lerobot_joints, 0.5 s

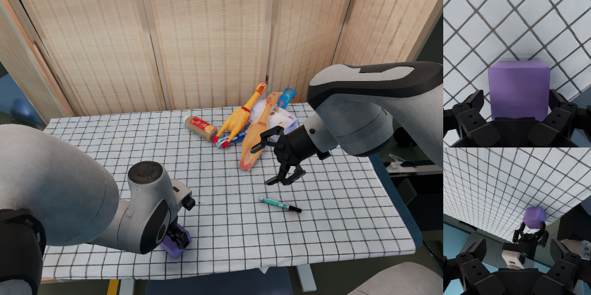R joints 23 -24 -31 -154 44 120 -12, 377 -145 256, 2 76 -65, -91 -26 -32, 85. L joints 11 -8 -39 -170 -12 164 -18, 299 123 60, 2 2 -100, -69 -72 -3, 85. Camera -49 -26 826, 66 -3 -75, -8 -100 -3
{"right_j1.pos": 23.2, "right_j2.pos": -23.7, "right_j3.pos": -31.0, "right_j4.pos": -153.6, "right_j5.pos": 44.2, "right_j6.pos": 119.8, "right_j7.pos": -11.5, "right_grip.pos": 100, "left_j1.pos": 10.7, "left_j2.pos": -8.2, "left_j3.pos": -39.0, "left_j4.pos": -169.8, "left_j5.pos": -11.6, "left_j6.pos": 163.7, "left_j7.pos": -18.2, "left_grip.pos": 100}

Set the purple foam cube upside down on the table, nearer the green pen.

{"right_j1.pos": 23.2, "right_j2.pos": -23.7, "right_j3.pos": -31.0, "right_j4.pos": -153.6, "right_j5.pos": 44.2, "right_j6.pos": 119.7, "right_j7.pos": -11.5, "right_grip.pos": 100, "left_j1.pos": 12.8, "left_j2.pos": -2.8, "left_j3.pos": -39.3, "left_j4.pos": -168.2, "left_j5.pos": -8.0, "left_j6.pos": 165.8, "left_j7.pos": -20.5, "left_grip.pos": 100}
